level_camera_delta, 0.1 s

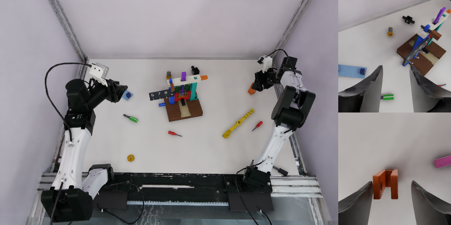R 462 914 689, -40 70 59, 84 2 54, 53. L -198 671 507, 56 14 82, 83 -11 -55, 35. Camera 990, -1 87 49, 100 1 0

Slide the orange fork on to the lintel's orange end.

R493507499499500501500 L500500500500500500499
